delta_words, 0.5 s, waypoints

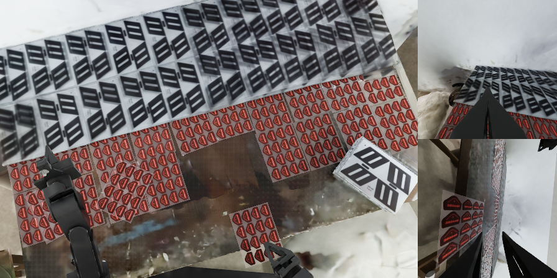R 166 1294 60, -61 34 72, -22 -94 26, 34. L -405 1114 293, -42 18 89, 91 0 42, 0. Camera 1373, 0 96 28, 100 0 0

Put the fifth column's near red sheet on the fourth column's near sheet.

R right 29 down 34 near 49 tipaway 4 cw 2 tipleft 7 open 5 L right 0 tipaway 0
